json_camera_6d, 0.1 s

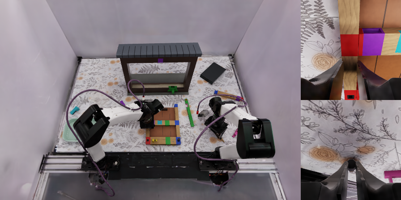R 379 197 959, 10 59 80, 76 -56 32, 12. L -15 155 983, 5 27 96, 100 -2 -5, 20. Camera 949, -2 -51 -86
{"right": {"position": [0.379, 0.197, 0.959], "rotation": [-0.642, -0.576, 0.506, 0.760, -0.564, 0.322], "gripper": 0.012}, "left": {"position": [-0.015, 0.155, 0.983], "rotation": [-0.002, -0.962, 0.273, 0.999, -0.017, -0.052], "gripper": 0.020}}

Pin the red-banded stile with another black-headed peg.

{"right": {"position": [0.366, 0.176, 0.928], "rotation": [-0.631, -0.614, 0.474, 0.772, -0.555, 0.310], "gripper": 0.000}, "left": {"position": [-0.025, 0.161, 0.987], "rotation": [0.009, -0.957, 0.290, 1.000, 0.005, -0.015], "gripper": 0.000}}
